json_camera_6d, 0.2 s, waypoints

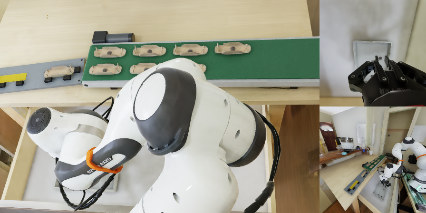R -196 203 1091, 23 50 84, -8 87 -49, 27. Camera 848, -17 -49 -85
{"arm": {"position": [-0.196, 0.203, 1.091], "rotation": [0.970, -0.048, -0.238, -0.079, 0.866, -0.494], "gripper": 0.027}}

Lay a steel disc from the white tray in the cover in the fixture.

{"arm": {"position": [-0.213, 0.216, 1.106], "rotation": [0.981, -0.009, -0.192, -0.088, 0.867, -0.490], "gripper": 0.027}}
